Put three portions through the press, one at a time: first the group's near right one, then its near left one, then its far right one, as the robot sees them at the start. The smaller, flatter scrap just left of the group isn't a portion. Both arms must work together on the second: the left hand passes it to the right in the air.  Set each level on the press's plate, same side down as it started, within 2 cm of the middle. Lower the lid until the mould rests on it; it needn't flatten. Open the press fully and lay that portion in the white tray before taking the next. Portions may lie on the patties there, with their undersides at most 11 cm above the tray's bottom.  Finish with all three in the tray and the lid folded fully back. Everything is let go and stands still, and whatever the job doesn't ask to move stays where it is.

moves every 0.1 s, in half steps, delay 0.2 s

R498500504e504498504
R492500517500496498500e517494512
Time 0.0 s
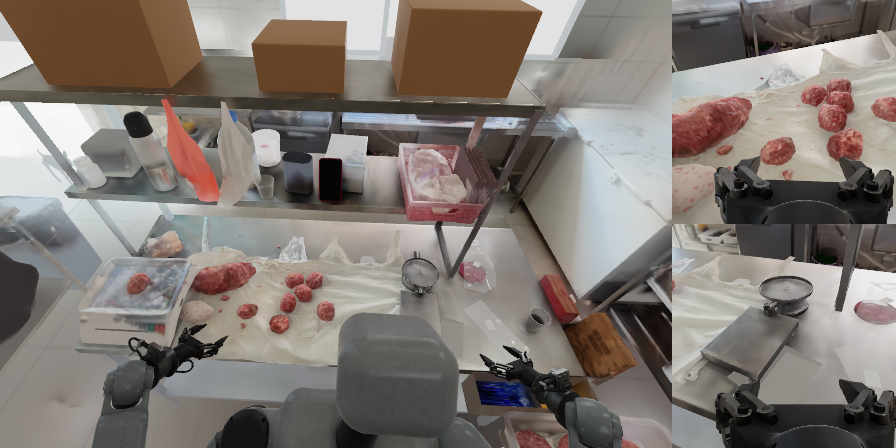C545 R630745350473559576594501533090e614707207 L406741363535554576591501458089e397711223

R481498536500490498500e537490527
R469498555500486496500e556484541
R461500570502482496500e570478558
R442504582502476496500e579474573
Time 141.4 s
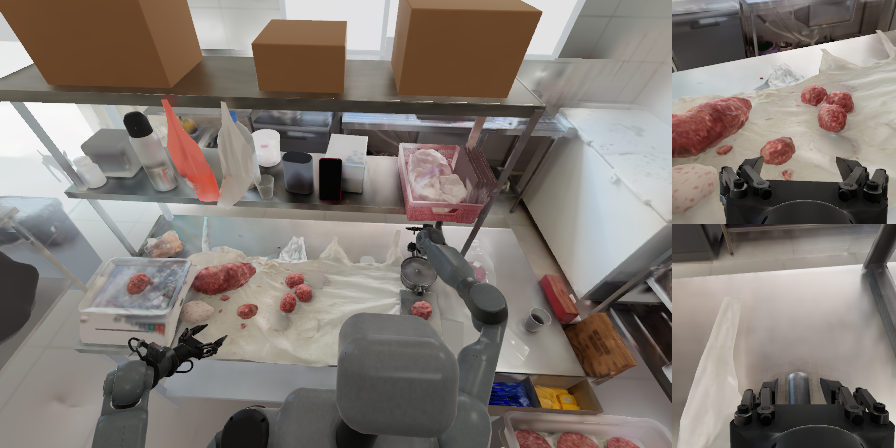C545 R599779480505584555599501489050e609691353 L406742363535554576590501457083e397711223

R500516502e485482510
R504508502
R500506502
R498510502
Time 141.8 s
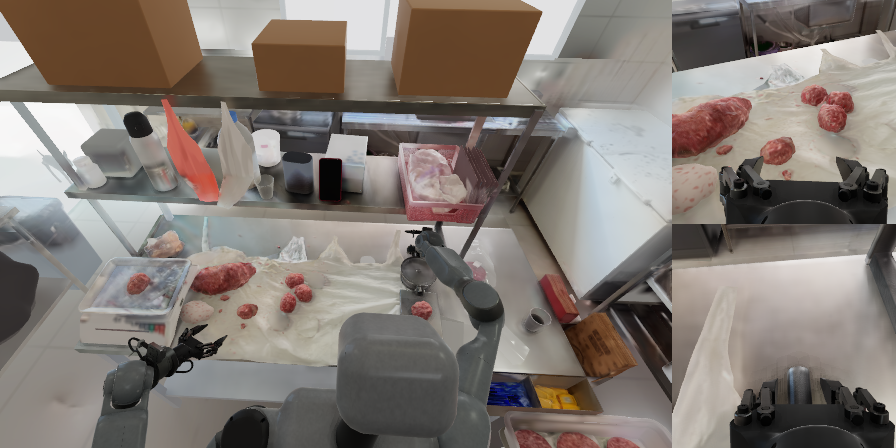C545 R599783480505584554599501489050e607691354 L406742363535554576590501457083e397711223

R500514500
R500512500e489488507
R500508500e488486505
hold
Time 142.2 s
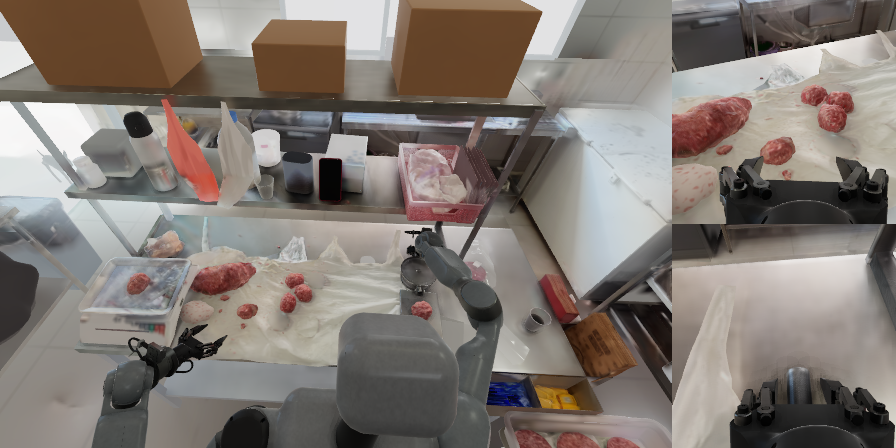C545 R599784480505584554599501489050e606691354 L406742363535554576590501457083e397711223

hold
hold
hold
hold
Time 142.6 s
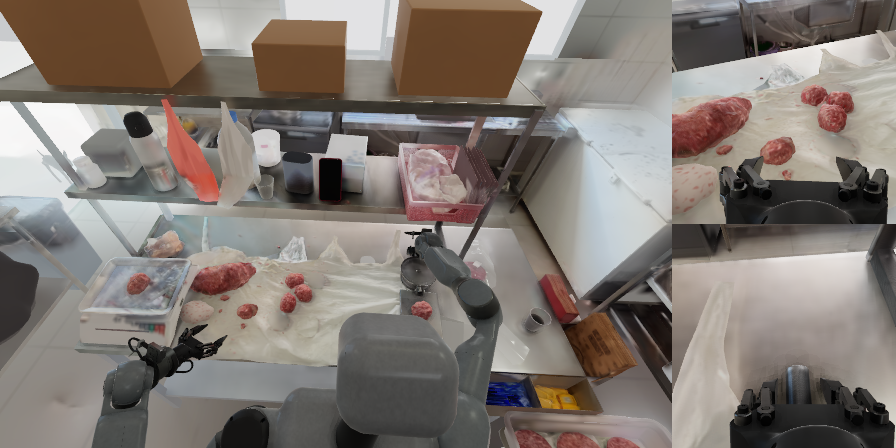C545 R600785480505584554599500489050e605690355 L406742363535554576590501457083e397711223

hold
R498500500500500500460
R498500500500500500460
R500500500500500500461
R502500500500500500475
R502500500500500500475
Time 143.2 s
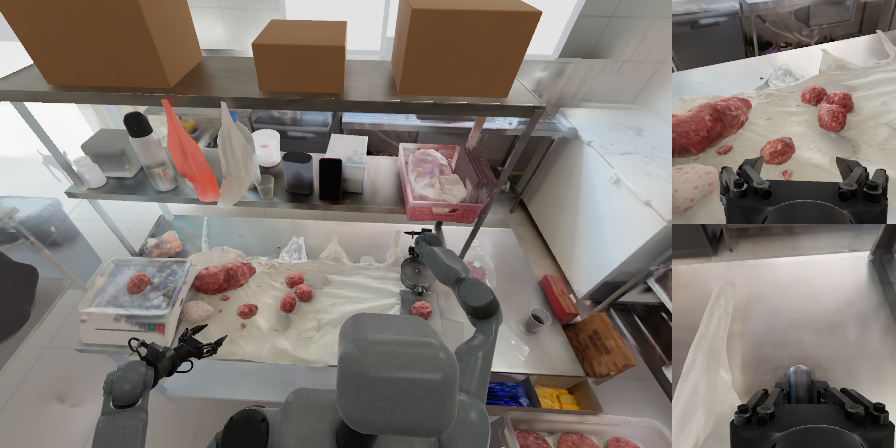C545 R599785480505584554599501490026e605690355 L406742363535554576590501457083e397711223

R500500500500500500475
R500490500506500499490
R500480502512500499490
R500456504520498498490
R500436504526498497490
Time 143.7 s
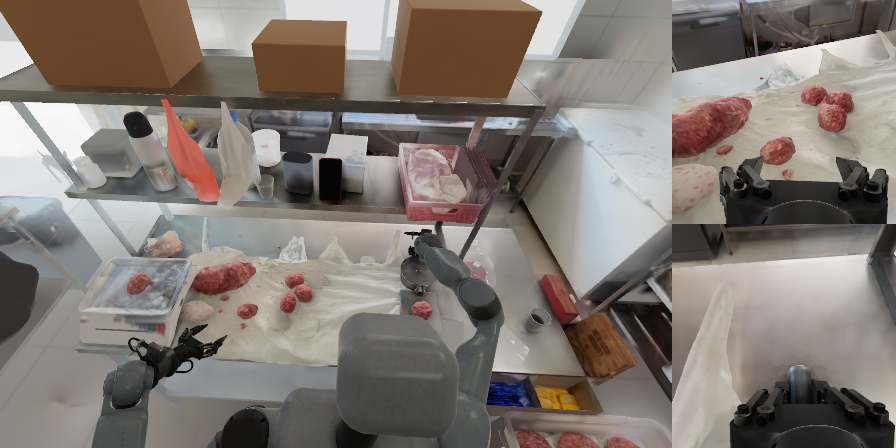C545 R599783481506581558599500490026e608688353 L406742363535554576590501457083e397711223

R500426500526500499490
R500424496524500500490e543462464
R499424490522500498490e541464464
R499426486522500498490
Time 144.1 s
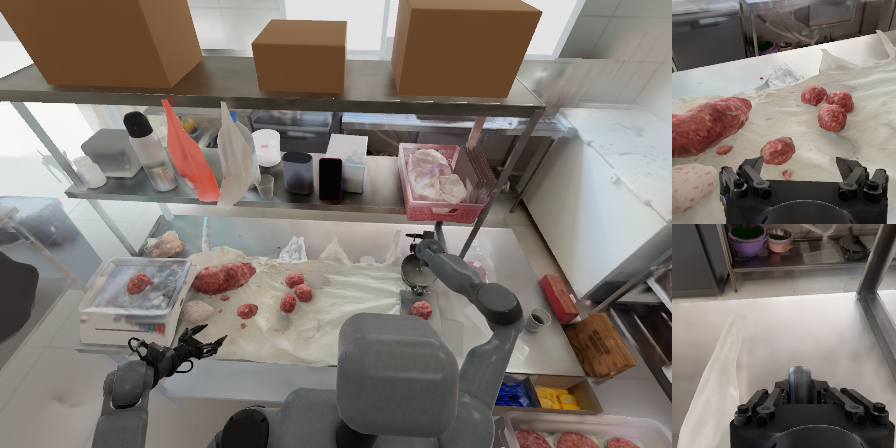C545 R599772481507571570599500490026e616684347 L406742363535554576590501457083e397711223

R496428482520498498490
R496432478518498498490
R495432472516500498490
R495434468514500499490
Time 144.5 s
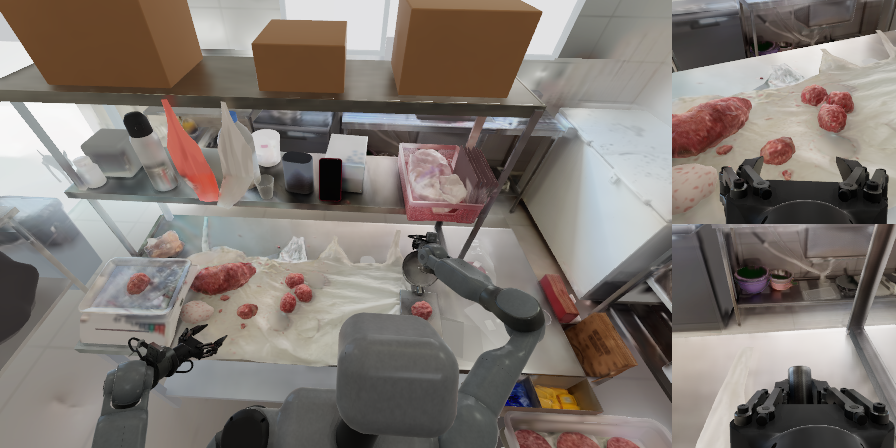C545 R599756479508557581599500490026e624678339 L406742363535554576590501457083e397711223

R495438464512498501490
R494440462512498501490
R492442459511496505490
R492446455509492507490
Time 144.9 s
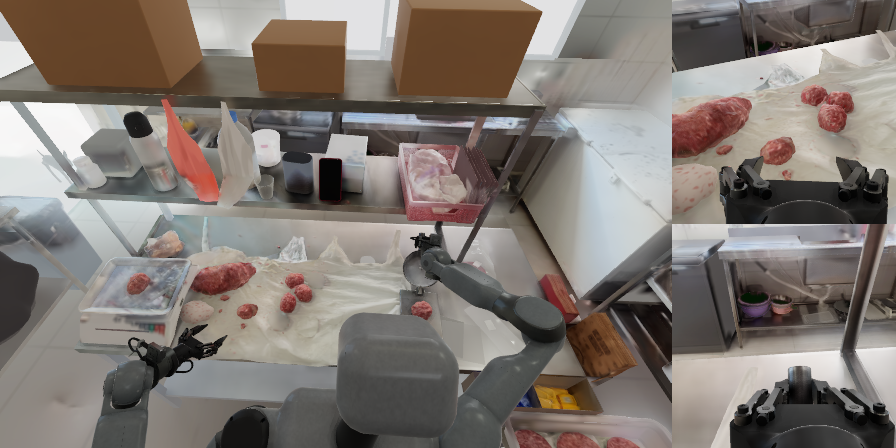C545 R598744473509550586599500490026e630675332 L406742363535554576590501457083e397711223

R491448451509490509490
R491450449511488509490
R491454445509482509490
R488456441507478511490
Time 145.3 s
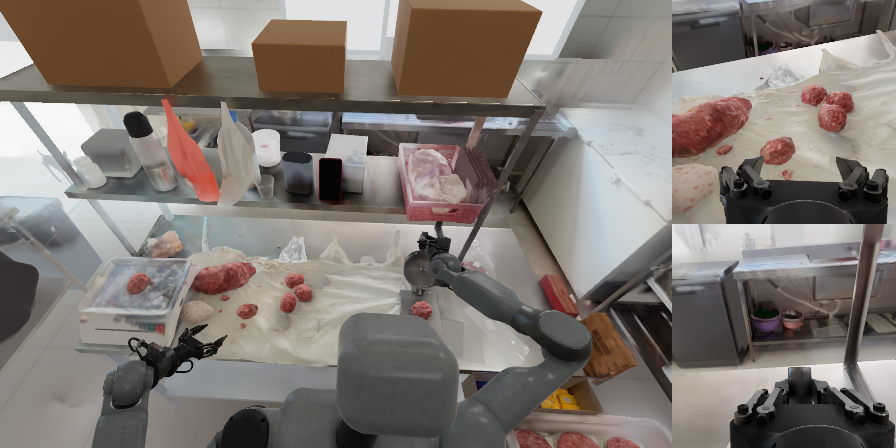C545 R597733465502544590600505495026e638674321 L406742363535554576590501457083e397711223

R490462443507480511490
R491468447507480509490
R489472447507478505490
R489476447507476505490
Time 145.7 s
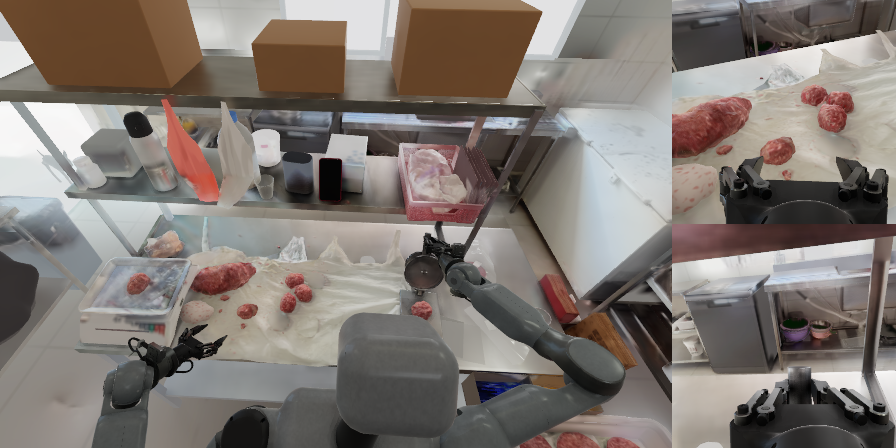C545 R595724453485537591599512512026e646679304 L406742363535554576590501457083e397711223

R489478445506474503490
R489480445506472503490
R488484443506470501490
R490488443506472499490
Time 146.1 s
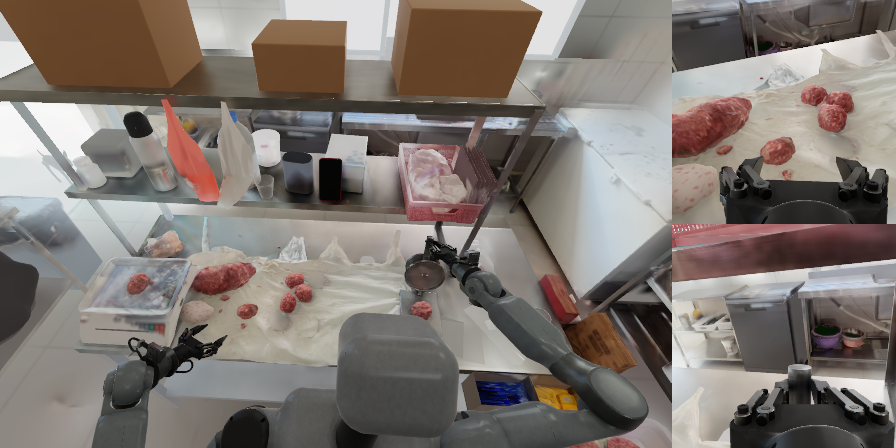C545 R594719443467532589594512531026e650684291 L406742363535554576590501457083e397711223

R490490443508472495490
R488494443507470493490
R488498441507470491490
R488500439509470489490
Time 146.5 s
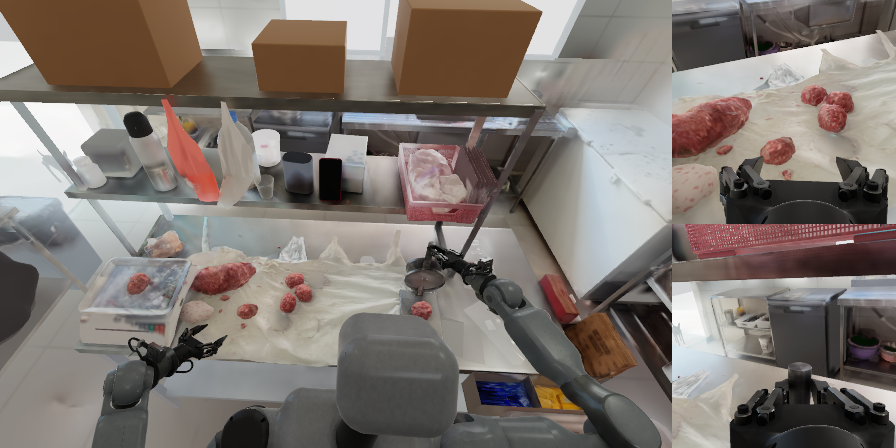C545 R592716432450529582586506550026e652691280 L406742363535554576590501457083e397711223

R486502439509470487490
R486506439509470485490
R486508439512472483490
R486510441514476483490
